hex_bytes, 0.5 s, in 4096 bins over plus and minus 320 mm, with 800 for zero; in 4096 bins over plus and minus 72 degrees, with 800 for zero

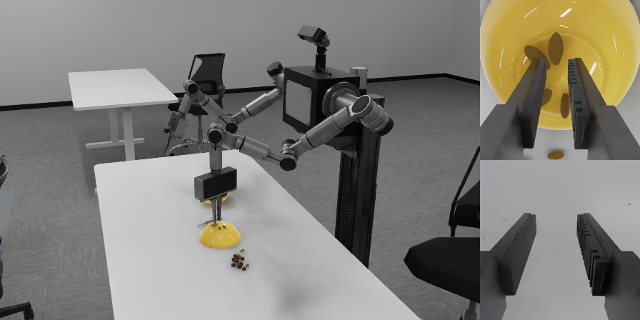R -332 716 2078, -40 91 -14, -33 0 94, 24. L -83 792 1561, 0 100 0, 73 0 68, 13. Camera 869, 0 34 94, 100 0 0

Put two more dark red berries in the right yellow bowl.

800800800800800800BA17F98017617FA7F17FA6B3
